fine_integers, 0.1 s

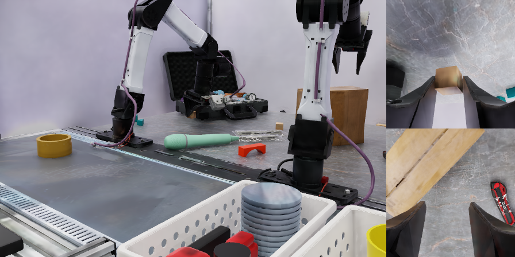R 371 -227 234, 55 12 -82, 20 -98 0, 49. L 313 300 45, 0 15 -99, -99 13 2, 29. Camera -809 -694 339, 73 64 -23, 66 -75 0
37144,-22741,23412,-29274,-2997,-9071,4897,31349,30006,4492,-20054,22834,1783,2932

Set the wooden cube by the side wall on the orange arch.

37143,-22749,23401,-29280,-3000,-9061,4900,30630,25941,5872,-19742,23014,1350,0
